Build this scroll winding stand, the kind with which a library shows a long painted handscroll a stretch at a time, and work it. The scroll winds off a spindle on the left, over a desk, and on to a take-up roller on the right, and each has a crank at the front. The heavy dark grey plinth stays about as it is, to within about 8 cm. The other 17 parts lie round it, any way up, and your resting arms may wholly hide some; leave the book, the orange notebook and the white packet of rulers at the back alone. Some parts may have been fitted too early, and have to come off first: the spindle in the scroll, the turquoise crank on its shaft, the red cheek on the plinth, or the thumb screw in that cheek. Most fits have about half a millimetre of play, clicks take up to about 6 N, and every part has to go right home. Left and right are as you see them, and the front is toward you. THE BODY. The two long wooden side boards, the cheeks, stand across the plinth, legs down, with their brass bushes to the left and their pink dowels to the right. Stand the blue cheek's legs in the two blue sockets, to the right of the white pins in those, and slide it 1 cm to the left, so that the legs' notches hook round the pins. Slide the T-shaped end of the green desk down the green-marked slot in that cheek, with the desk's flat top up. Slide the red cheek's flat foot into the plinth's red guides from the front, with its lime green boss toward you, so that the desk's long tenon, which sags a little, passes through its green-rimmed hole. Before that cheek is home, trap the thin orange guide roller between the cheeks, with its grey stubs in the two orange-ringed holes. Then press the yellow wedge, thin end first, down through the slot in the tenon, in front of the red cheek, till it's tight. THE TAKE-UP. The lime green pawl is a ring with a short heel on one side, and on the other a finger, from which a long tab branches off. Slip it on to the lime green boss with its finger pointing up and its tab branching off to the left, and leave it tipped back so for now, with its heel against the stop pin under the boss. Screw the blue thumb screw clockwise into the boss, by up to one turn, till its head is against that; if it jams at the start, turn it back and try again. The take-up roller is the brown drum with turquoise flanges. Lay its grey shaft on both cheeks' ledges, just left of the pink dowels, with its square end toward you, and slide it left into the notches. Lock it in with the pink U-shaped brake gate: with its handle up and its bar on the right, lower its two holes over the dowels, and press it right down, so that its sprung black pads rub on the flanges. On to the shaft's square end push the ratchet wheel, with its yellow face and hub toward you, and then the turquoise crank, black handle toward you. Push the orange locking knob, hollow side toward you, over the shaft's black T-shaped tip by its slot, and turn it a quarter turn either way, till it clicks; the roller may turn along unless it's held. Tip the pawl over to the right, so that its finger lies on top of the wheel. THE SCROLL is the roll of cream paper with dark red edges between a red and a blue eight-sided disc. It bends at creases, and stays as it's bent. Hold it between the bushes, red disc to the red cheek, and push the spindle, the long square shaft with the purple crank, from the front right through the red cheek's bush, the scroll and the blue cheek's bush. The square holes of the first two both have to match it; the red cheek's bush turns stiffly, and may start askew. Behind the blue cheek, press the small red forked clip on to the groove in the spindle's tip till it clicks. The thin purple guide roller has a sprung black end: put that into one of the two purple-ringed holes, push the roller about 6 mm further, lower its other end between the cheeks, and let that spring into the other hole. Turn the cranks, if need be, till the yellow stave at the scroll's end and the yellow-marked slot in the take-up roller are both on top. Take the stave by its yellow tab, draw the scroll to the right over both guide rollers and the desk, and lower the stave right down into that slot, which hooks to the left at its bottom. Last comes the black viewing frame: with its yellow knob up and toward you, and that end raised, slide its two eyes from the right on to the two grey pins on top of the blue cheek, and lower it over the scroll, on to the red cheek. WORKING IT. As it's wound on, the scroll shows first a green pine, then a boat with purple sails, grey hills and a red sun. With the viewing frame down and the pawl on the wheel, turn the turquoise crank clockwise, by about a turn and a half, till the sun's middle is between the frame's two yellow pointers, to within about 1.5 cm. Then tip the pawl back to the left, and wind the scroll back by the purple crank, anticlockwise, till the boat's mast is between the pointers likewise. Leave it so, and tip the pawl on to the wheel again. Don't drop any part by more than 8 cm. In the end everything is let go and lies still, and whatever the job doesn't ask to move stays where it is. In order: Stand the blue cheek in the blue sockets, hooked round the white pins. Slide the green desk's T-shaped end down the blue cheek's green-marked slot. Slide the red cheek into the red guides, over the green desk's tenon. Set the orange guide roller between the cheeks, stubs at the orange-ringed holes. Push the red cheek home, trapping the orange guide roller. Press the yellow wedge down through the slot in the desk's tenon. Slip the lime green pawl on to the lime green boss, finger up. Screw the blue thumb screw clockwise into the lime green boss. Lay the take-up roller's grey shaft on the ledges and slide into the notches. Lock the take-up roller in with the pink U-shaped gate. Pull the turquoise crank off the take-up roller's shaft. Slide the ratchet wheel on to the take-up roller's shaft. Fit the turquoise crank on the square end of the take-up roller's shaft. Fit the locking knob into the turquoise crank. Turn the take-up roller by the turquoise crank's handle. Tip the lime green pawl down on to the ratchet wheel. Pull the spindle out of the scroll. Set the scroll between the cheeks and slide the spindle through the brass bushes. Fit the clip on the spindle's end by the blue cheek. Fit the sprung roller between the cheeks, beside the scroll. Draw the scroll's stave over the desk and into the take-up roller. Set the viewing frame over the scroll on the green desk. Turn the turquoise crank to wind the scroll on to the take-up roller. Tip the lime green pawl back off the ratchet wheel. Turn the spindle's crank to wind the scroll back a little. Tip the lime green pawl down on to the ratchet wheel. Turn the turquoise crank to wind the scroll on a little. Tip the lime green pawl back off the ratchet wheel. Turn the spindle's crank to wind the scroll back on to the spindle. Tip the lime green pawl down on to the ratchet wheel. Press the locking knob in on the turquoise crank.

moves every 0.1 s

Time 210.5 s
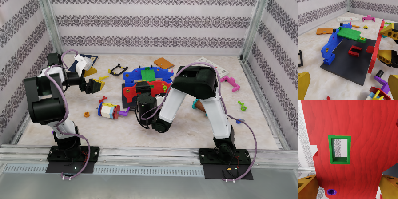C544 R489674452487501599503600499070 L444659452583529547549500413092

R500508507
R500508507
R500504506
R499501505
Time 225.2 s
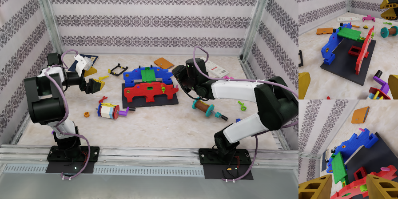C544 R531662463466541585557581483040 L444659452583529547549500413092

R521512511483476477500
R519515513483477478500
R519519515483477478500
R519522516483477478500
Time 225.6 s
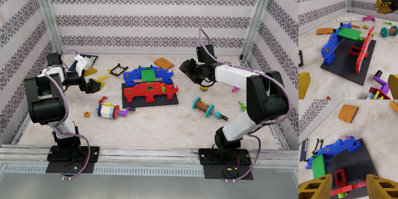C544 R540664470465559573576564484040 L444659452583529547549500413092

R520522518484478479500
R520524521484479479500
R521526522485480480500
R521528523485481480500
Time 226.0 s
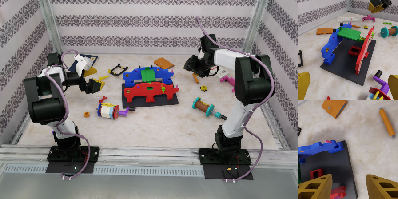C544 R547669479469575558590544492040 L444659452583529547549500413092

R522530524485482481500
R515523515488486486500
R516525516488487486500
R519528517487487485500
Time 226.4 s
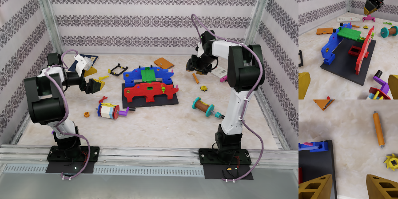C544 R551675486473584547596529503040 L444659452583529547549500413092

R519525519489490487500
R522530519488491486500
R522530515488492486500
R521528518489492486500
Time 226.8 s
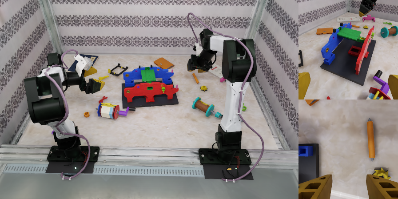C544 R555681494479590539598518512040 L444659452583529547549500413092

R517524510490495489500
R517523506490496490500
R516521505490497491500
R516521508491498491500
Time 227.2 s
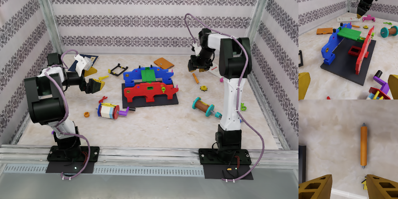C544 R557684498484592535598510518040 L444659452583529547549500413092

R515522506491499492500
R514522503491499493500
R514520502491499494500
R513519503492500494500
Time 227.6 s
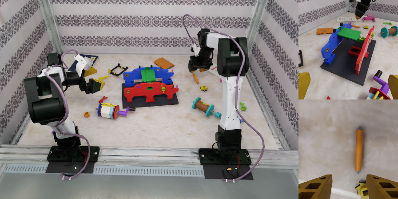C544 R559686501488594532598505521040 L444659452583529547549500413092

R513520503492500494500
R513520502492500495500
R512518499492501496500
R511517497492502497500
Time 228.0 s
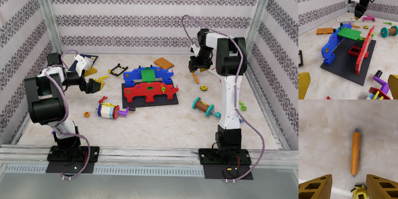C544 R560688502490595531597502523040 L444659452583529547549500413092

R510515496493502497500
R509515497493502498500
R508515497493502498500
R508515497493503498500
